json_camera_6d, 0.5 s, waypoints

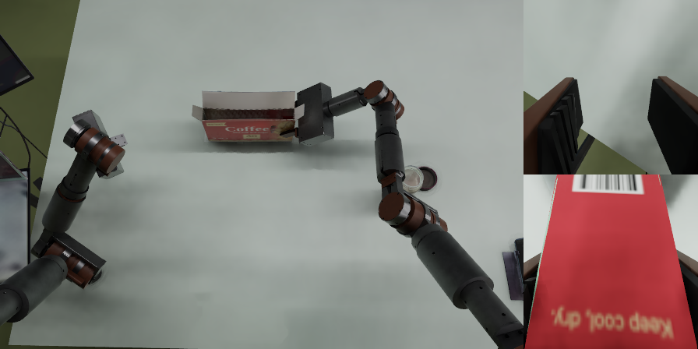R 68 -135 1248, -70 21 68, 2 96 -28, 42. L -380 -59 1115, -13 6 99, 41 91 0, 37. Camera 1191, 0 -36 -93
{"right": {"position": [0.068, -0.135, 1.248], "rotation": [0.711, 0.188, 0.678, 0.016, 0.959, -0.282], "gripper": 0.042}, "left": {"position": [-0.380, -0.059, 1.115], "rotation": [0.901, -0.408, 0.145, 0.412, 0.911, -0.002], "gripper": 0.037}}

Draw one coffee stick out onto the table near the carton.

{"right": {"position": [0.068, -0.137, 1.240], "rotation": [0.708, 0.195, 0.679, 0.013, 0.957, -0.289], "gripper": 0.040}, "left": {"position": [-0.372, -0.069, 1.109], "rotation": [0.958, -0.247, 0.145, 0.252, 0.968, -0.011], "gripper": 0.036}}
